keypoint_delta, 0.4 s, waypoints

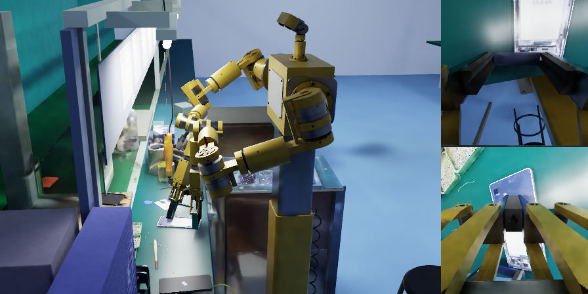R -199 884 1632, -30 86 -41, 28 49 82, 0. L -90 879 1569, -1 100 0, 13 0 99, 63. Camera 912, 0 34 94, 100 0 0

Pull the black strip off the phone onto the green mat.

R500500499500501502500501502 L503513432500501492503501506
